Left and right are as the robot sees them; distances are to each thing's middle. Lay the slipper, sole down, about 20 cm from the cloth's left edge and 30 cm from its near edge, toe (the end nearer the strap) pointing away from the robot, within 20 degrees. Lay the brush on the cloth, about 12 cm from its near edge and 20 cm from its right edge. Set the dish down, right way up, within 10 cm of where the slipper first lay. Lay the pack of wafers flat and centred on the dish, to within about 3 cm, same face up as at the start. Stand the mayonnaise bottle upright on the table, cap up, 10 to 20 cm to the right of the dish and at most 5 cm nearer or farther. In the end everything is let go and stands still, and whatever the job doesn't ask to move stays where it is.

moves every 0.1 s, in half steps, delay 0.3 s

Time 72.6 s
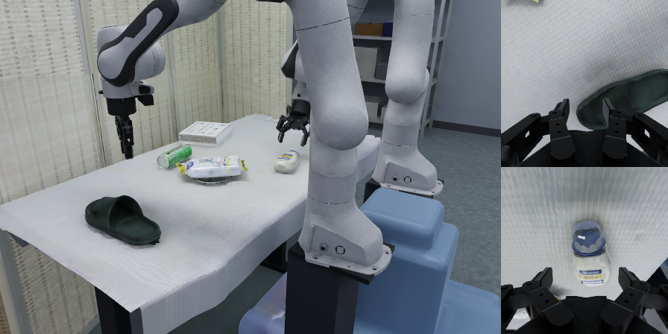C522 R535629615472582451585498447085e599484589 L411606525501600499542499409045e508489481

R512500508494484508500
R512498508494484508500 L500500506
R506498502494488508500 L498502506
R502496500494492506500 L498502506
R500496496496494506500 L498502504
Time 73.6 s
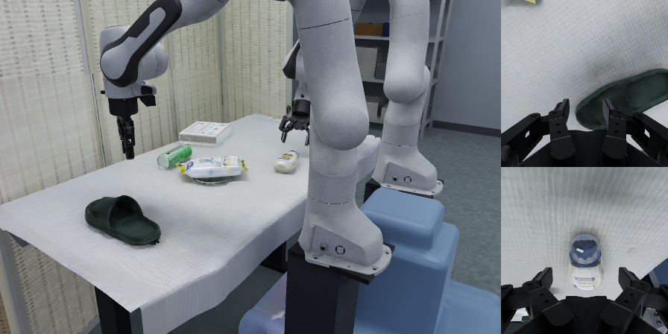C522 R538630618474580445590499455085e597485592 L412605524500600500542500409045e509489480

hold
hold
hold
hold
hold
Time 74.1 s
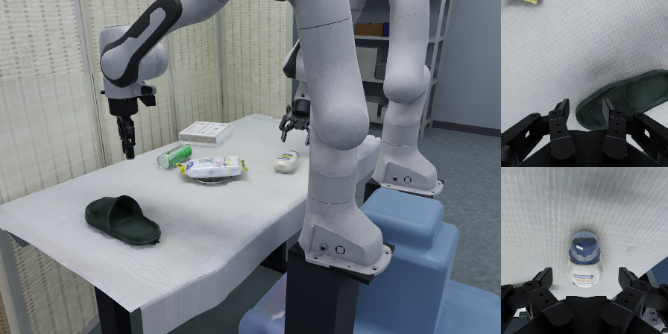C522 R538629618473579444590500457085e597485592 L412606524500600500542500409045e509489480

hold
L496498502
L496498502
hold
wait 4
R492518488
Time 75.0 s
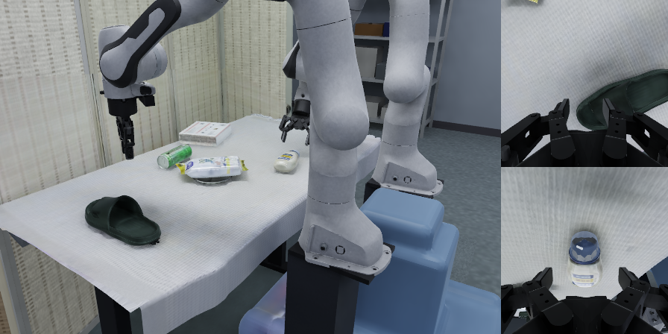C522 R538629618473579444590500457085e596486593 L411606525500600500542500409045e509489480

R486534476
R482550468
R482562464
R482568466
R482568466
R486556474
R488546484506500498500
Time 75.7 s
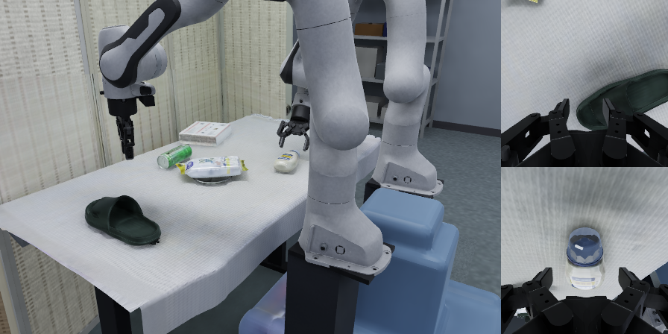C522 R536635611473577442590500457085e591488594 L411606525500600500542500409045e509489480

R490532494506500500500
R492524500506500500500
R494516504508500500500
R496512506508500500500
R498510506508500500500
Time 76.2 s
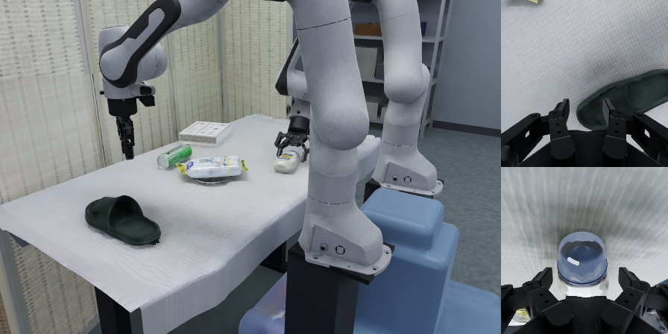C522 R534642606473576441591499458085e585491596 L411606525500600500542500409045e509489480

R498508506508502500500
R498508506508502500460
R500508506508502498460
R500506502506500498460
R502504500504500498460
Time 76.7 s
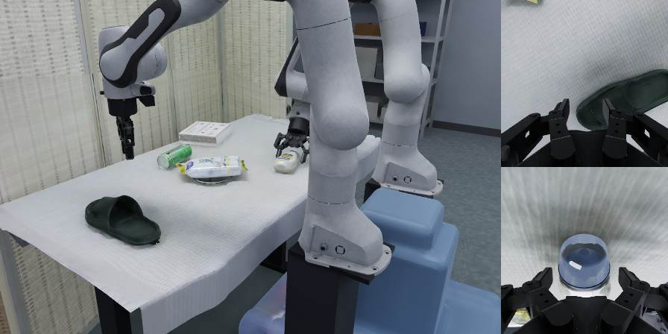C522 R533643607473577442590500457082e584491596 L411606525500600500542500409045e509489480

R504502498502500500460
R506504498500500498460
R506506498500500498460
R506506498500500498460
R506506498
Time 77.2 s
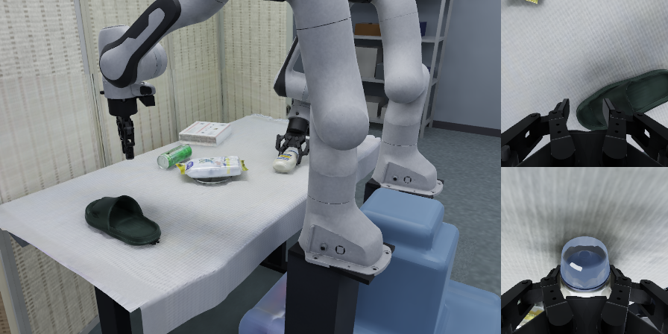C522 R532643607473578444591501457056e584491596 L411606525500600500542500409045e509489480

R506504498
R506504498
R506504498
R506504498
R506504498
R506490498
R506474498
R506444498
R506416498
R506386498
R504364498
R506382494
R510410488494502504490
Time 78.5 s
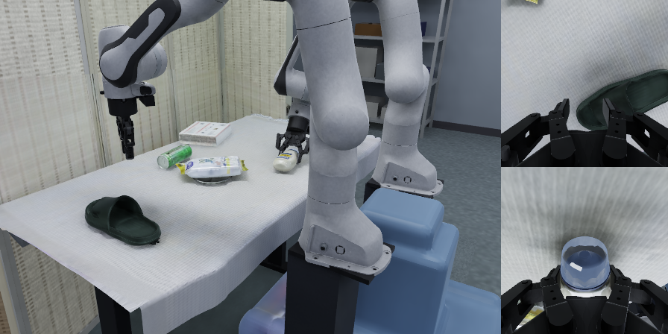C522 R533640608475580445591499458056e587489594 L411606525500600500542500409045e509489480

R514440486494500502490
R516460486492500500490
R514468488492498498490
R512470492492498498490
R508470494494498500490
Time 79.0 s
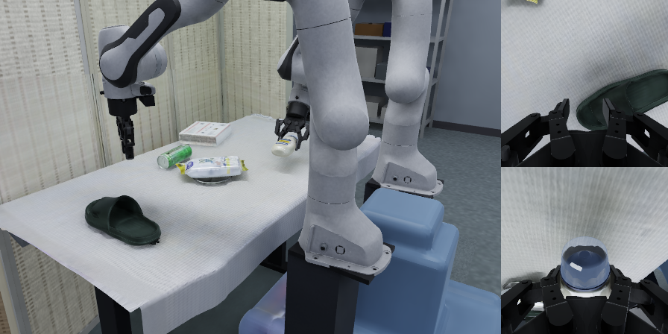C522 R532629608473580447590502457056e597484589 L411606525500600500542500409045e509489480

R502474498
R502482498
R502492498
hold
R502506502
